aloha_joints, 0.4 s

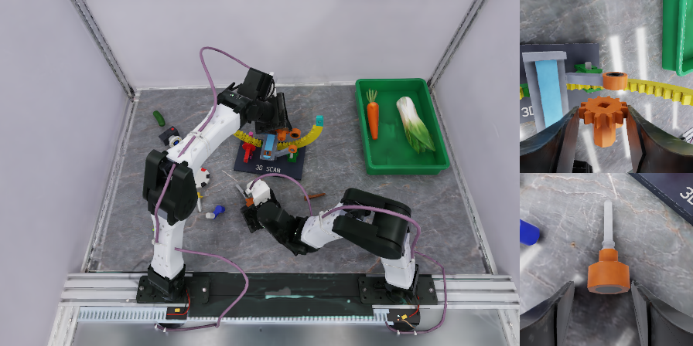R joints 67 114 44 43 26 11, 240 87 18, 72 56 -42, 61 -79 0, 56. L joints -29 118 109 -41 12 -32, 425 -2 172, 44 -49 -75, -15 -86 48, 46. Camera -149 24 948, 48 4 -88, 1 -100 -4
[-0.509, 2.057, 1.897, -0.713, 0.205, -0.566, 0.56, 1.163, 1.981, 0.775, 0.746, 0.460, 0.201, 0.69]

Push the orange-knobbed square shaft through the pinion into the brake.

[-0.509, 2.057, 1.897, -0.713, 0.205, -0.566, 0.38, 1.142, 1.990, 0.799, 0.733, 0.453, 0.195, 0.69]
